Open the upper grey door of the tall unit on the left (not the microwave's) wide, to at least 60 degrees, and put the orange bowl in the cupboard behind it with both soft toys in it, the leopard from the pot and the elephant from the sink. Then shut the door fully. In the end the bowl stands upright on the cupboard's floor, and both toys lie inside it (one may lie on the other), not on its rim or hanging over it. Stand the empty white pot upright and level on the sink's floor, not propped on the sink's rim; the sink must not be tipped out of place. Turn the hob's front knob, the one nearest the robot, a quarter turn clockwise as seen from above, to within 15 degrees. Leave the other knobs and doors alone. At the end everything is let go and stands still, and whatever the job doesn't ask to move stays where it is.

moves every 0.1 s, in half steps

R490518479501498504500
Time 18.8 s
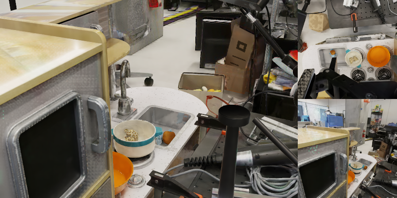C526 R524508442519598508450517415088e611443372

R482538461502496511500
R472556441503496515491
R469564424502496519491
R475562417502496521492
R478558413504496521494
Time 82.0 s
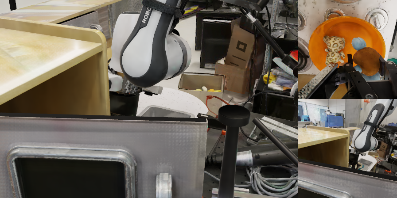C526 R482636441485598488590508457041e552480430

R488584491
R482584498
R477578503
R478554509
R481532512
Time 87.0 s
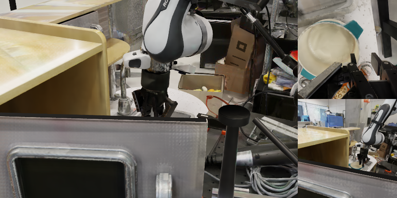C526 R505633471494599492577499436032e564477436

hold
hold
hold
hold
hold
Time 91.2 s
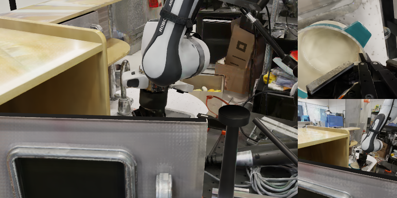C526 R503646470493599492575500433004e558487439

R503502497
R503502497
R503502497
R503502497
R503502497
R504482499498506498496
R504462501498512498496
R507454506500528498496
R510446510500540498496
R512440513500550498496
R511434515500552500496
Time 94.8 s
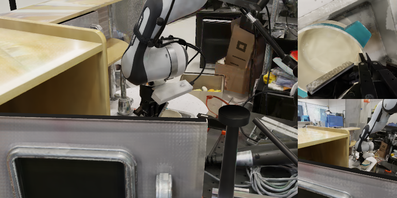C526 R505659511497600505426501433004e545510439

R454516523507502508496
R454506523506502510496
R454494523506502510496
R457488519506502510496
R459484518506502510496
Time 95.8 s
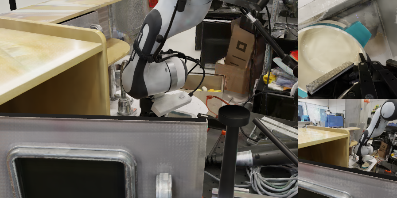C526 R504667511497600506425502433004e544518439

R467488509504502509496
R467488509504500509496
R467488509504500509496
R467488509504500509496
R468488507502500509496
R468488507503500507496
R468488507503500507496
R468488507503500507496
R468488507503500507496
R468488507503500507496
R468488507503500507496
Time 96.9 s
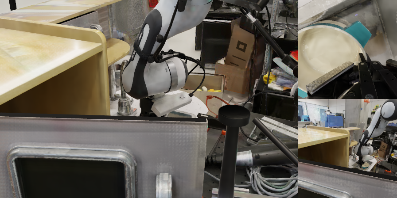C526 R504667511497600506425501434004e544518439

R468488507503500507496
R470488508503500507496
R472488506503498505496
R481490504
R489490504
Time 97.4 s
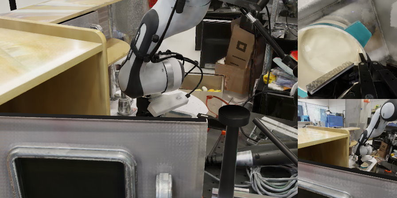C526 R500666512494600507425500434004e544519439

R497490503
R503492505
R507492506
R507492506
R505492503
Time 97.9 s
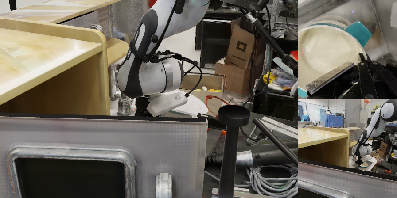C526 R500666512493599508425500434004e544519439

R504494501
R502494498
R500494498
R500494498
R501500496
R501508496
R503508497
R503508497
R503508497500500500523
R503508497500500500523
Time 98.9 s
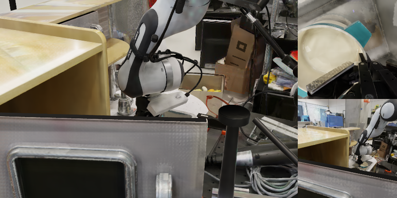C526 R500666513493599508425500434009e544519439

R501508496500500500523
R501508496500500500512
R501508496
R501508496
R501508496
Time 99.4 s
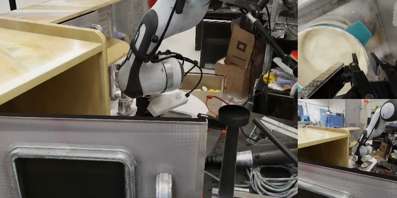C526 R500666512494600508425500434027e544519439

R500506498
hold
hold
hold
R500474500
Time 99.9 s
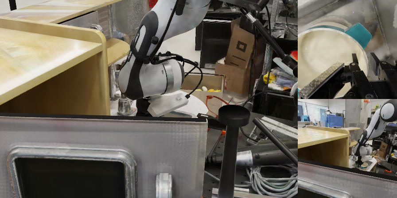C526 R500667512494599508425500434027e544519439

R503448497
R506414493
R511384486
R517378479
R522384474
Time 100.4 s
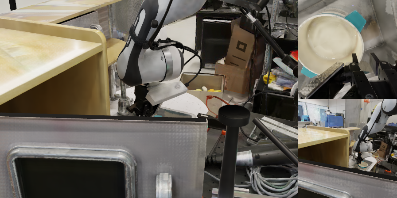C526 R499655514491599510425500434027e544510438

R524418472495498495500
R526450473495498495500
R525474477495498495500
R522488482495498495500
R519490486495498495500
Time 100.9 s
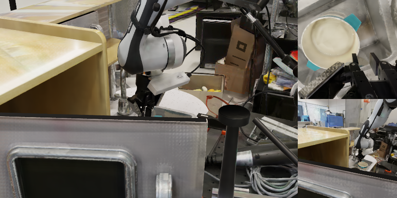C526 R500648512492599509425500434027e545502436

R515488489497498495500
R512486492
R510486494
R505488495
R503494497
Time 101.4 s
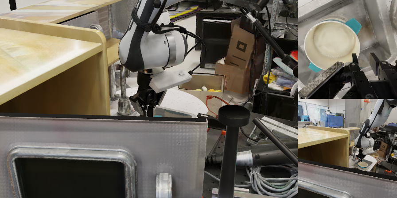C526 R501646511493599508425500434027e545500436

hold
hold
R500504502
R499504504
R499504504
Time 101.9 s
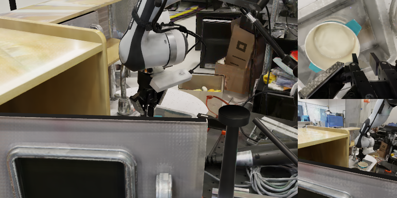C526 R502646510493600507426500433027e545499435

R499504504
R497504503
R497504503
R497504503
R497504503
R495502495498502502500e498502500
R491500474493502503500e495494493
R484496439487500505500e492480482
R475490398478500509500e488464471
R467478360472498515500e486446458
R463464330467494520500e491428449
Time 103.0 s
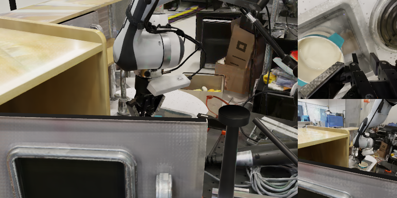C526 R498647498490600498426491434027e543497432

R462452314464494523500e496416444
R467444311466494525500e502412443
R471440320468494526500e508414444
R478442338474496525500e511422449
R483446368479496522500e513434458
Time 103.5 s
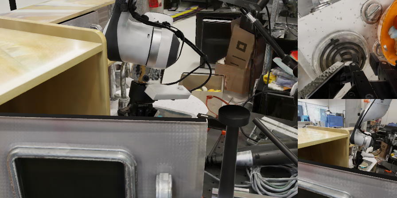C526 R491642466478595478430469436027e541487423

R490456406486498517500e515448470
R494466443491498512500e514464483
R496476471496500511500
R495482485498500510500
R494484489498500510500
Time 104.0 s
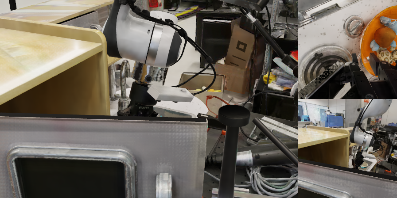C526 R491639458475593474432464436027e541482420

R494484490498500508500
R492484490498500508500
R493484492498500508500
R495488493
R499492496
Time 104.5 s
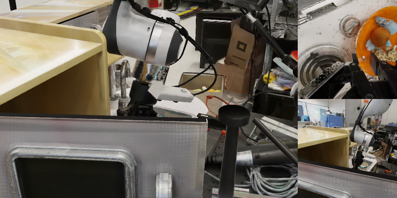C526 R490637457472592473433461436027e542481419

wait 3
R498504502
R498504502
R498504502
R500504502
R500504502
R500504502
R500504502
R497524503500494498500
R497542505500486498500
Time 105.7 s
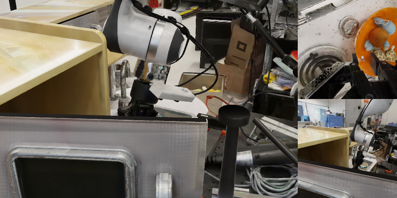C526 R491637456472592472434460436027e543481420

R495544505500486498500
R491554504500490498500
R487554503500492498500
R485552503
R485544505
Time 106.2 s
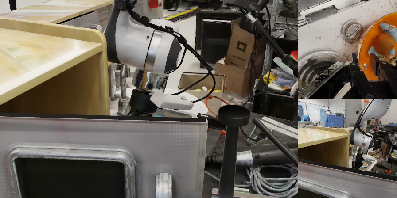C526 R490643454473592470437460433027e540485421

R484538507
R486534509
R486532509
R486534509
R485534511
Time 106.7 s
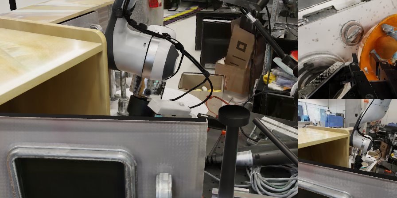C526 R489646453474591469438460433027e539488422

R487530512
R489526514
R491522514
R492518517
R492516517504502501474
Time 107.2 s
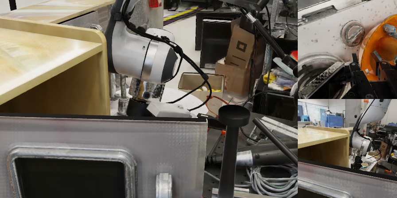C526 R489648453474592469438460433026e538490422

R493516515504502501474
R494514511504500501474
R494512507502500500489
R499510504
R499510504
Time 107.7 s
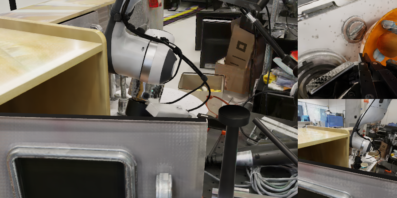C526 R488649454473592470438460433003e538491423

R500510502
R502510502
R502508502
R502508502
R502508502
R502508502
R502508502
R502508502
R502508502
R502508502
R502508502
R502508502
R502508502
R502508502
R502508502
R502508502
R502508502
R502508502
R507476506
R513446507
R523400507
R534358503
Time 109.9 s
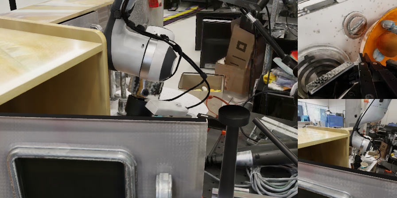C526 R487646457472592472438460432003e540488422

R552326487
R549350470497498495497
R559344453495498495497
R581354436493496492497
R577390439491496492497
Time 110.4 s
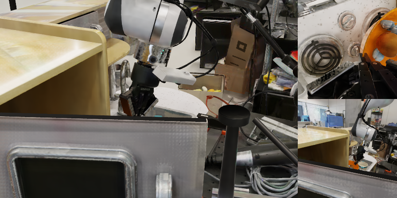C526 R492624459471592474439462431003e548472416

R591388429491494494497
R609390419493492494497
R593412428493494494497
R605404418493492496497
R614400408493490496497
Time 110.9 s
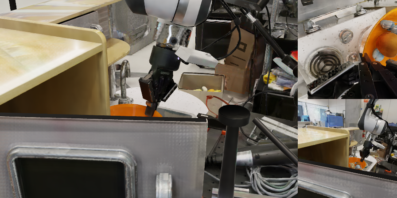C526 R505612453474593473441463429003e559459409

R593416420493492496497
R599408409492492498497
R585416398492490498497
R578422384492490498497
R570426372492490498497
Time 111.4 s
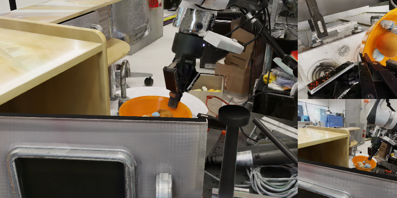C526 R518601443476593471444463426003e573449401

R554442393494492499497
R536454391494494499497
R520466386496494499497
R512476376496492499497
R512480396497494497497
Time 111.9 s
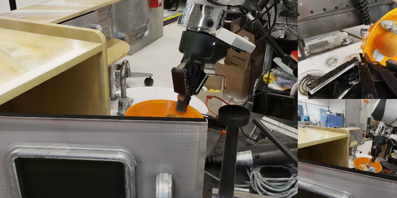C526 R521597427478592469449462423003e581445394

R504484396498494500497
R498486395
R490488385498496502497
R496488403
R496488403
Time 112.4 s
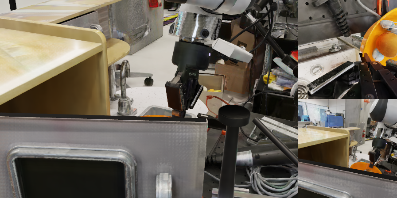C526 R516598413480593468452462421003e581444390

R495488401496500501497
R491488392
R499488410
R493488410498508500497
R486490411498516500497
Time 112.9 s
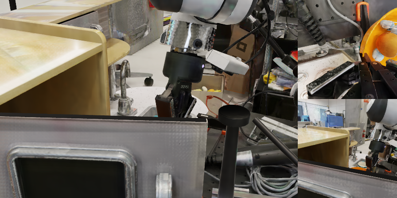C526 R511599399479592467452461421003e580444386

R477492405498520500497
R470492410498530498497
R465494423499540496497
R460496438497548495497
R454496449497552497497
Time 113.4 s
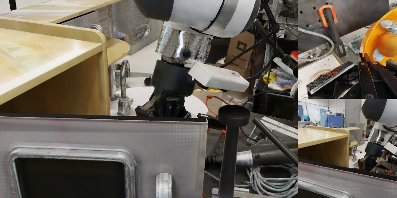C526 R503597386472592473436461434003e577445381

R450498457497554497497
R448500458497554497497
R446500458497554497497
R446500458497554497497
R444500457496554499497
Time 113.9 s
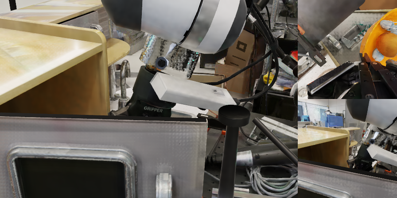C526 R492597380465592484417461460003e570447377

R441498459498554500497
R435502470498554502497
R428504481497554503497
R418512503496554507497
R411516524500550510497
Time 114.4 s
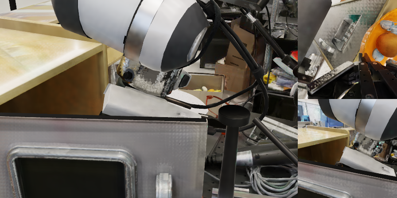C526 R482598375460591496409459492003e560452372

R426512529502534509497
R432510532504528509497
R443508527502524509497
R447502526502522509497
R453498521500518508497
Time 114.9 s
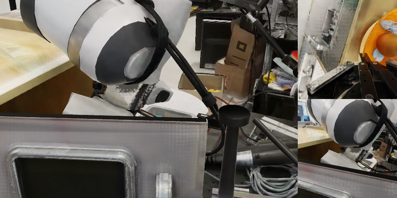C526 R471603381457590505410456508003e551459365

R460494516500514508497
R469496512498512508497
R476498509498510508497
R479500504498506508497
R479502502498506508497
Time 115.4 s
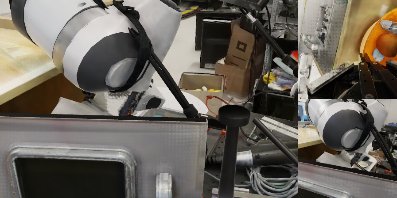C526 R468605383456589509412455514003e548462362

R477502501498504508497
R479502502496504507497
R480496500496502507497
R484490501496502507497
R486488499496502507497
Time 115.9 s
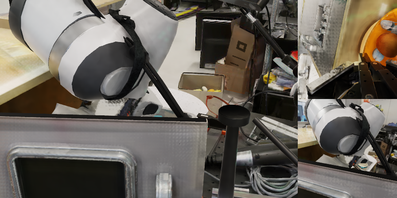C526 R467607383456589510412454515003e546464359

R488488497497502505497
R488488497497500505497
R488488497497500505497
R490488498497500505497
R492490498
